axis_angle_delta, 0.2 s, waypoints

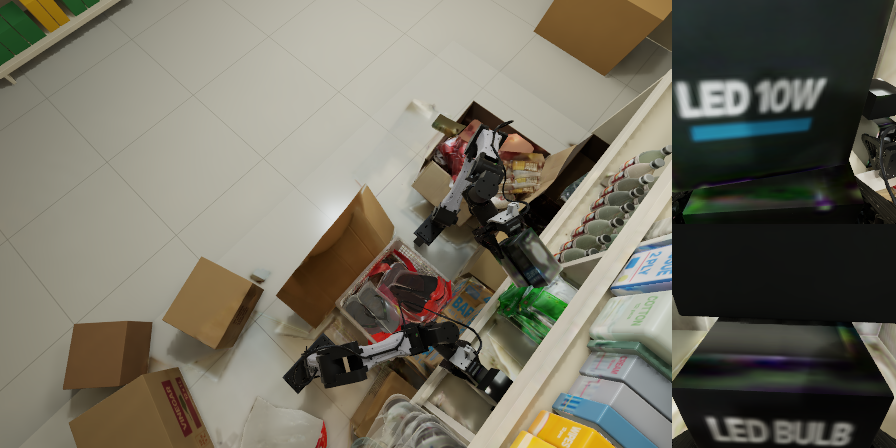R 373 -36 572, 99 1 -13, 1 -100 1, 47. L 187 244 760, 95 -29 -13, -30 -96 0, 60. Camera -10 -227 1640, -21 22 -95, 73 69 0

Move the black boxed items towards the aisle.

right position: 0.0 0.0 -0.4; rotation: -0.82 0.49 -0.30 0.7; gripper: 4.3
left position: 0.0 0.0 0.0; gripper: 5.5
